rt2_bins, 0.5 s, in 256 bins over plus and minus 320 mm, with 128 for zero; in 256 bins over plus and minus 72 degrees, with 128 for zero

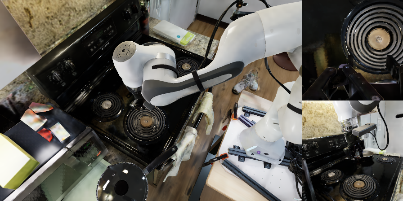R 535 216 217, -8 -19 -98, 10 97 -20, 57. Camera 312 557 882, 27 -46 -85, -86 -51 0

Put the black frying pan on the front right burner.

0 150 80 127 113 125 167 112
